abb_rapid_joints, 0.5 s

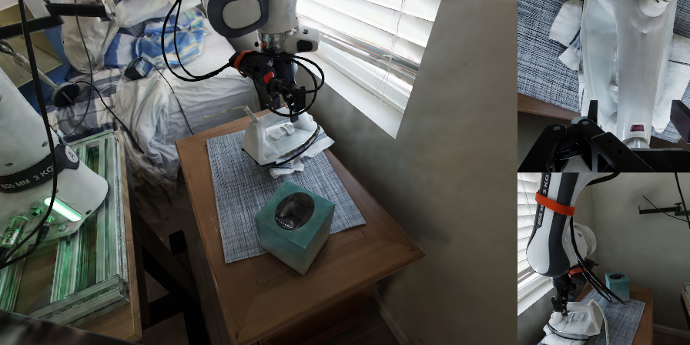R joints 28 28 -22 -131 20 157 -18, 527 31 134, 1 -2 -100, -16 99 -2, 70. Camera 276 -500 552, 18 66 -73, 91 -40 -13
MoveAbsJ [27.8,27.5,-21.7,-130.8,19.5,156.6,-18.4], vmax, fine, tool0;
g_MoveTo 70.1;

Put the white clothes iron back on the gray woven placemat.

MoveAbsJ [28.2,27.1,-22.0,-131.4,19.1,156.3,-18.2], vmax, fine, tool0;
g_MoveTo 69.9;
